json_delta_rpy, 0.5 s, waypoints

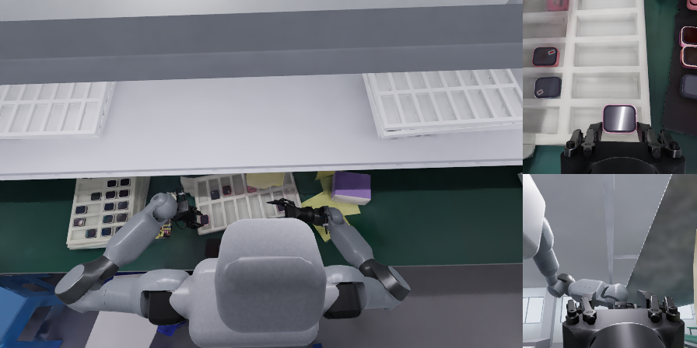R 299 -49 280, 0 89 45, 100 0 1, 63. L 320 259 66, 5 -33 -94, -98 -18 1, 50. Camera 6 -33 1343, 39 1 -92, -2 -100 -2

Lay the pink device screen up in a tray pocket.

{"right": {"position": {"x": 0.0, "y": 0.0, "z": 0.1}}, "left": {"position": {"x": 1.3, "y": -0.1, "z": -5.3}, "rotation": {"roll": 1.5, "pitch": 0.0, "yaw": 0.0}, "grip": 0.42}}
